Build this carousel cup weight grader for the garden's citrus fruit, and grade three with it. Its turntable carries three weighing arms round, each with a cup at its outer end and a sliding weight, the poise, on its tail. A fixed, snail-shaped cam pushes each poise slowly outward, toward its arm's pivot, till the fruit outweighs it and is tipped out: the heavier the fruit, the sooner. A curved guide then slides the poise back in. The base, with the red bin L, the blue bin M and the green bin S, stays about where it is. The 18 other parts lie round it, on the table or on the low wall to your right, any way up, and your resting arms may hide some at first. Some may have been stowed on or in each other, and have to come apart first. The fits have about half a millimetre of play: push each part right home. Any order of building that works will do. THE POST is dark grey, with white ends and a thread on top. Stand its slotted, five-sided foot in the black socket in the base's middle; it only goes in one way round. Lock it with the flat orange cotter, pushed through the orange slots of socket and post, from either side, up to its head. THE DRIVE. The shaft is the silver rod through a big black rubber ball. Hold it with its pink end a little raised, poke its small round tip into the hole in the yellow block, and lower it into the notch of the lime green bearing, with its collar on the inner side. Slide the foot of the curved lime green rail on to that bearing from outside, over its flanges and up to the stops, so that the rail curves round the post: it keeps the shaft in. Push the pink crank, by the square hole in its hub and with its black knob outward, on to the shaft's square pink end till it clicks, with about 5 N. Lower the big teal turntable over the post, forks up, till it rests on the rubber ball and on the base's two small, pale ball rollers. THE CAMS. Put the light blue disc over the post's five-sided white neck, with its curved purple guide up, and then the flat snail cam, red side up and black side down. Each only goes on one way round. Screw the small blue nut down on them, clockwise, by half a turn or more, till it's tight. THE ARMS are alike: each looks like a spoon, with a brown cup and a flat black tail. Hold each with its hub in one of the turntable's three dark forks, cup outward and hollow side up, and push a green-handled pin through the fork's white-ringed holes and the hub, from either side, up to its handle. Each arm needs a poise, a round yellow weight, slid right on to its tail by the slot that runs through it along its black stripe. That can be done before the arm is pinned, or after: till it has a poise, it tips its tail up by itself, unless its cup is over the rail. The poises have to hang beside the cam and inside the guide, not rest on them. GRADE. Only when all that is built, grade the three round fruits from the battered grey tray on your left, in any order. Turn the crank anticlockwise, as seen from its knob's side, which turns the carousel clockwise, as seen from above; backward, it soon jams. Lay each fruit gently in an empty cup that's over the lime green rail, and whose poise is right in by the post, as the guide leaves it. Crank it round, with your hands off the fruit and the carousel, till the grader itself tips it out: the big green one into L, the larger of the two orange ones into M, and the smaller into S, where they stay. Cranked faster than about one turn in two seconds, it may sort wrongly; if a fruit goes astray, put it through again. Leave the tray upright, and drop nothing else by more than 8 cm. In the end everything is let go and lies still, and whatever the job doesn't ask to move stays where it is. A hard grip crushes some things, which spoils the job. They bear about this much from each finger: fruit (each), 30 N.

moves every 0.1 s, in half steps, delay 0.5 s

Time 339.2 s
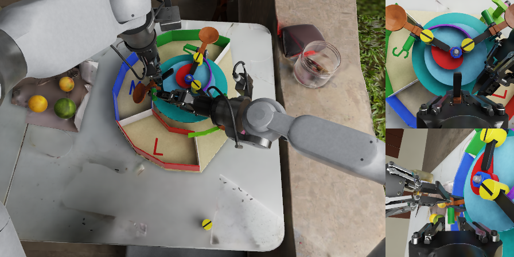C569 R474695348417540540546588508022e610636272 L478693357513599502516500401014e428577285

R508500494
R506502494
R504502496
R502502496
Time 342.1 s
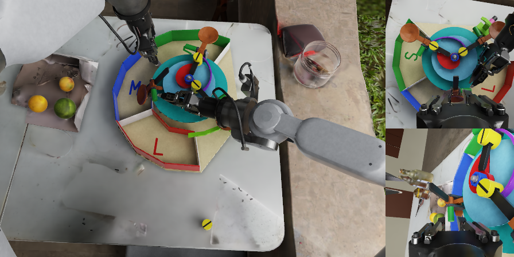C569 R478693346417540540546588508021e612635269 L477669357513599502516500401022e429569277

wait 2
R504498502502498500500e502498498
R514488507510496499500e506490492
R531474516520492495500e513478483
R547466516528486493500e517468473
R563462515534484492500e522462465
R576468508535480486500e524460457
R584472496533476484500e524460451
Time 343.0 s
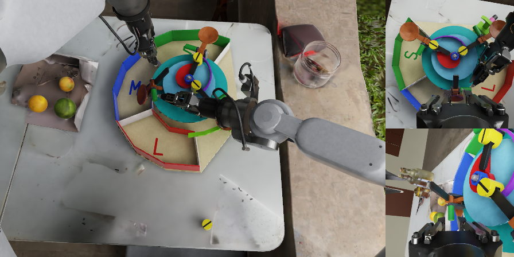C569 R478693346417540539547588510021e612634268 L477669357512599502516500401022e430569277

R595480487529476481500e525464445
R603496475523476477500e525468441
R606504469517478477500e523474441
R606510465511480479500e521482443
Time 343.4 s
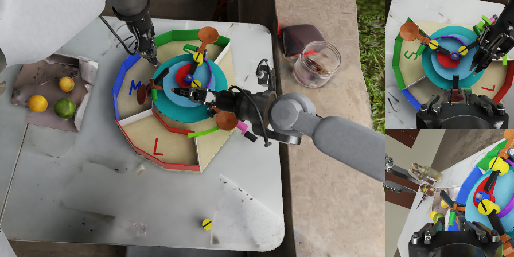C569 R488686347414536537549580534021e616628262 L477669357512599502516500401022e430569277

R602514463505484480500e517488447
R594516465501488482500e514492453
R578516470499492484500e512496461
R557512477499494488500e507498472
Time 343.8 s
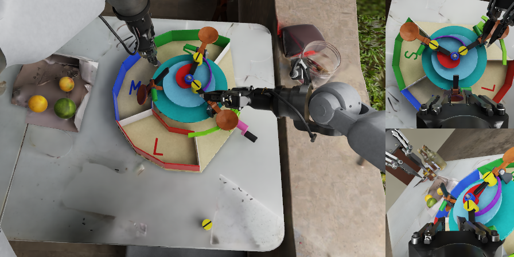C569 R507684341414543527550563559021e621621251 L477669357512599502516500401022e430569277

R535506486498496494500e505500484
R514500497e502500494
R504498502
hold
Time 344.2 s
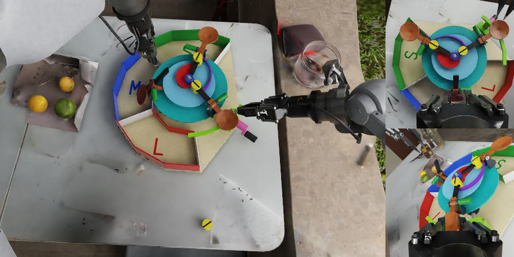C569 R527688333418555518551554567021e625619241 L477669357512599502516500401022e430569277

hold
hold
R514534505500498498500e497502512
R540612502497494490500e490508540
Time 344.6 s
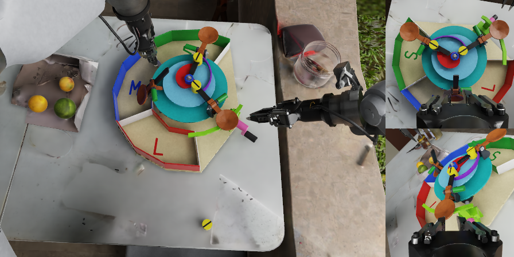C569 R533689330420558516552552568021e625619238 L477669357512599502516500401022e430569277

R563678485491488482500e485518559
R555654475491488484500e485520551
R527572487494496492500e493512524
R506514500
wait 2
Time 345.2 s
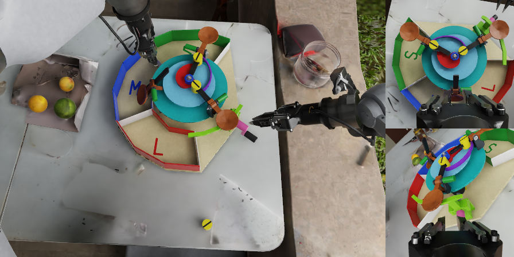C569 R536698331422561514552550569021e625619241 L477669357512599502516500401022e430569277

hold
L511510489498508500500e500504504
L534538456492530502500e501512514
L567570405482558501500e505526528
